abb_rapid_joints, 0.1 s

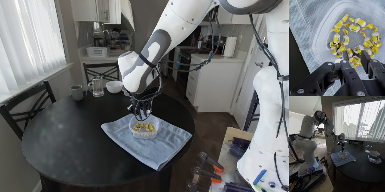R joints 40 26 -36 -124 4 137 30, 531 -7 118, -12 -24 -96, 44 86 -27, 24. Camera 139 569 548, 51 -76 -41, -83 -56 2
MoveAbsJ [40.2,26.5,-36.5,-124.1,4.2,137.4,30.4], vmax, fine, tool0;
g_MoveTo 23.5;

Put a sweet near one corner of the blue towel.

MoveAbsJ [38.1,31.9,-35.3,-122.6,9.2,138.8,33.2], vmax, fine, tool0;
g_MoveTo 20.3;
